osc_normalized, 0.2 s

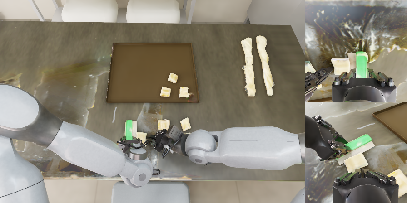R 394 19 11, 30 56 -77, 88 -47 0, 7. L 396 102 24, 55 17 -81, -4 98 18, 30. Camera 143 9 843, 47 -1 -88, 0 -100 1

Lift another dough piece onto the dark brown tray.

[0.003, -0.004, 0.002, 0.000, 0.000, 0.000, 0.83, 0.010, -0.012, 0.004, -0.009, -0.005, -0.004, 1.00]
